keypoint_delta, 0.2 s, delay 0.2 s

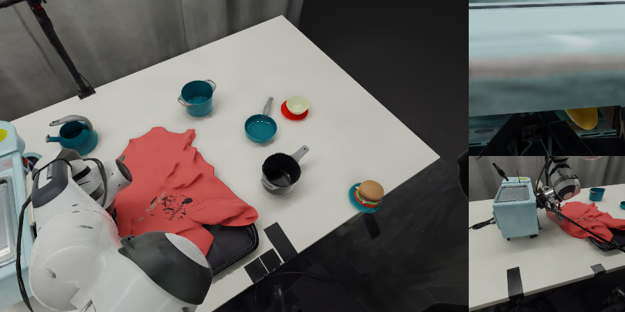R -568 780 233, -87 36 -35, -37 0 93, 52. Camera 871, 0 86 51, 100 0 0

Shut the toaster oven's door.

R506493502502501496499501504
